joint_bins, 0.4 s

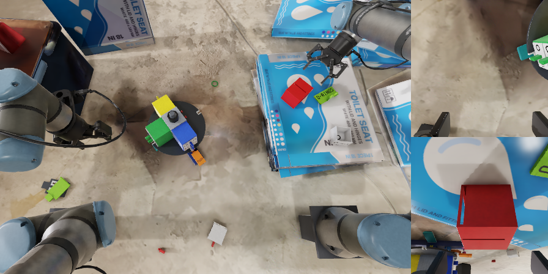R joints -91 -134 -77 -94 122 37, 587 -447 226, -47 52 -71, -74 -67 0, 88. L joints -77 -67 -141 -67 86 -1, 282 355 291, -5 -9 -99, 25 -97 8, 87. Camera 75 7 945, 33 -1 -94, -1 -100 1

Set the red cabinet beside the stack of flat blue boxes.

131 130 117 140 128 133 254 128 128 128 128 128 128 255
